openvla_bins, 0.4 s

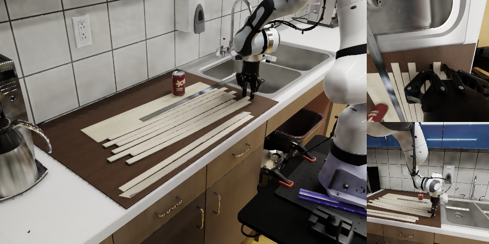R 285 -118 1556, 0 87 49, 70 34 -63, 38. Camera 881, 0 -87 -50

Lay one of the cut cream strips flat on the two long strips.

127 128 128 128 128 128 113
